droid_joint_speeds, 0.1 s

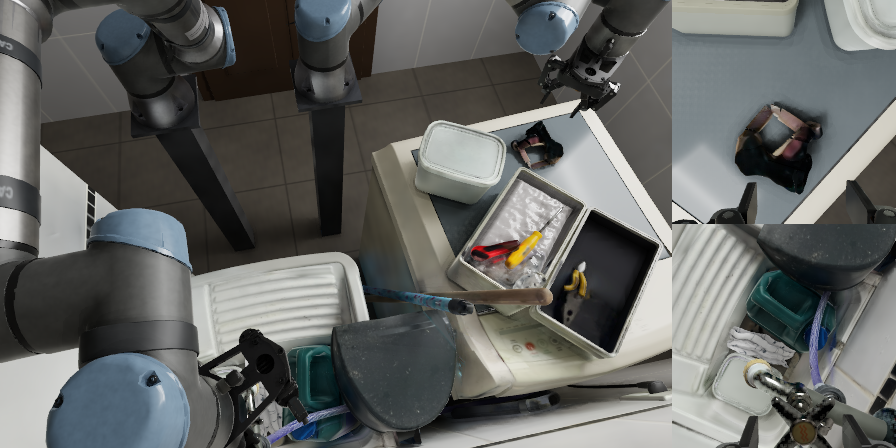R joints 92 -56 60 -97 -89 -116, 736 -40 535, 4 3 -100, 89 46 5, 60. L joints 136 -79 111 -121 -90 91, 264 662 420, 0 0 -100, -71 -71 0, 63. Camera 738 87 1122, -39 7 -92, 19 98 0

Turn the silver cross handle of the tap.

[0.00, 0.00, -0.01, 0.01, -0.01, 0.00, 0.77, 0.00, 0.00, 0.00, 0.00, 0.00, 0.00, 0.27]
